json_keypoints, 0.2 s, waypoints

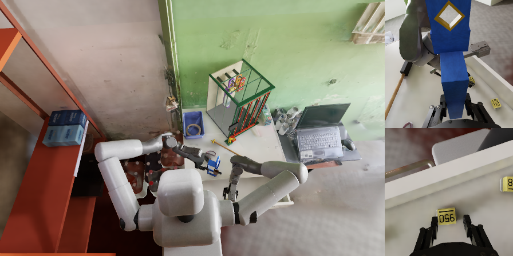R 150 -251 -83, -48 15 -87, 26 96 2, 42. L 280 -122 154, -37 -81 -45, -89 45 -8, 30. Camera -133 -25 1241, 52 -1 -85, -5 -100 -1
{"right": {"points": [207.7, -269.1, 20.9, 142.1, -281.4, -83.5, 158.4, -221.6, -82.4]}, "left": {"points": [324.5, -24.3, 207.4, 257.6, -110.4, 151.4, 301.9, -133.1, 155.6]}}

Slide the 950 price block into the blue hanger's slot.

{"right": {"points": [208.7, -270.6, 19.2, 141.9, -283.6, -84.4, 158.4, -223.5, -83.9]}, "left": {"points": [324.8, -24.4, 207.4, 271.1, -117.2, 152.6, 288.8, -126.3, 154.3]}}
